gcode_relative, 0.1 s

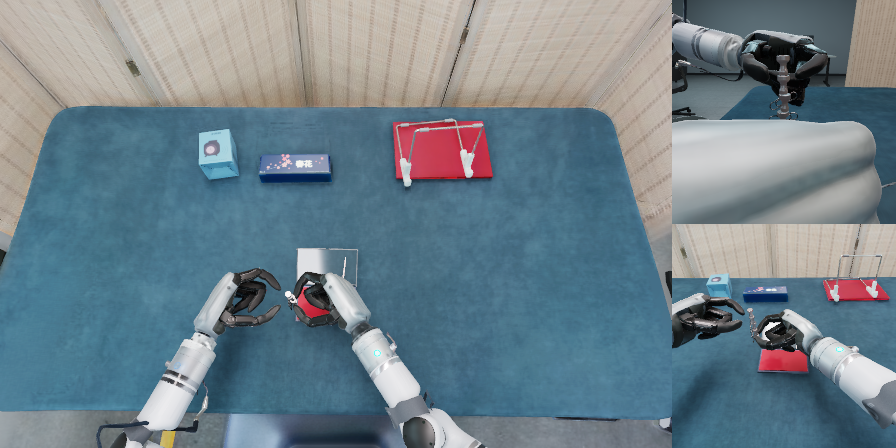R 378 62 103, -6 100 3, 100 6 0, 9, tips -12 99 105, -33 115 132, -34 87 88, -48 86 75, -63 84 62. L 375 83 154, 6 -100 4, 100 6 2, 26, tips 8 103 111, 29 125 136, 35 91 91, 42 91 65, 60 93 55. Camera 216 -22 867, 38 1 -92, 0 -100 -1

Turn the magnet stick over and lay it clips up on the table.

T1 G91 G1 X0.0 Y0.0 Z0.0 A-0.2 B-0.2 C0.2 S0.0
T2 G91 G1 X-0.2 Y0.3 Z-0.8 A0.0 B0.0 C0.0 S23.8
